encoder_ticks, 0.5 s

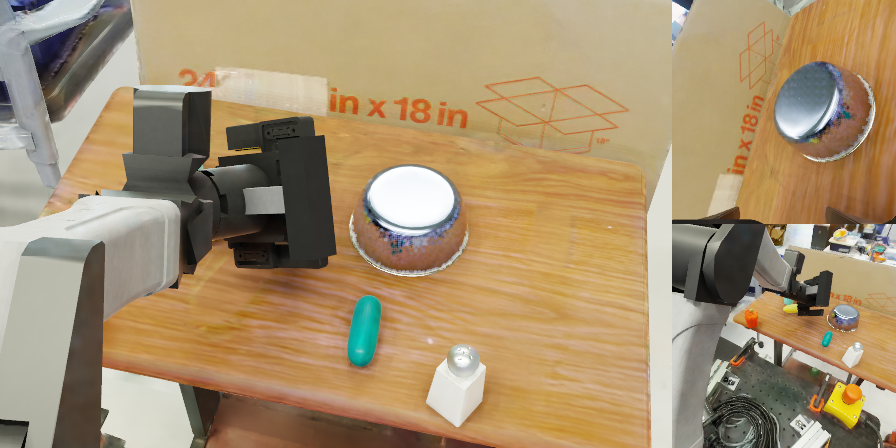R joints 11 127 84 6 39 78, 584 38 55, 73 -50 -47, -65 -29 -71, 74. Camera 80 -147 639, 62 17 -77, 27 -96 0
2171,3489,3008,2111,2489,2936,74

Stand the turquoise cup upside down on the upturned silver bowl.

2154,3449,2919,2280,2315,2627,74
